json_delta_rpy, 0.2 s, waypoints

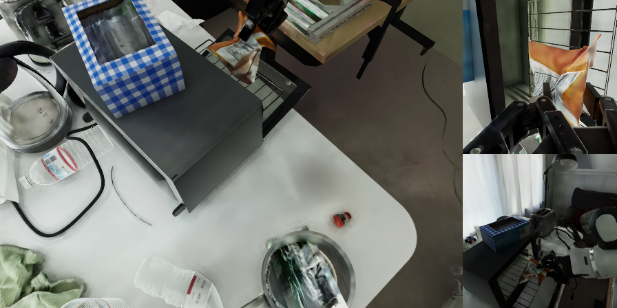R 357 279 164, 80 9 -59, -58 -7 -81, 39. Camera 685 651 610, -26 -36 -89, -79 62 -2

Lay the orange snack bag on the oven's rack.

{"arm": {"position": {"x": 3.6, "y": 1.1, "z": -3.8}, "rotation": {"roll": -0.3, "pitch": 0.1, "yaw": 0.1}, "grip": 0.43}}
